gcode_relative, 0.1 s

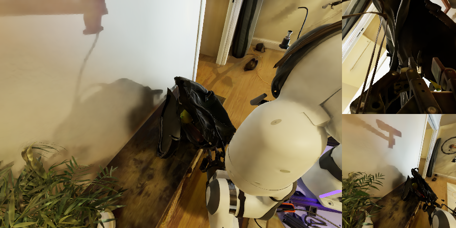R 370 17 99, 35 -89 -28, 68 45 -57, 28. Camera 369 430 782, 31 -58 -76, -88 -47 0

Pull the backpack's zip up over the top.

G91 G1 X0.5 Y-2.4 Z-0.3 A0.0 B0.0 C0.2 S20.1
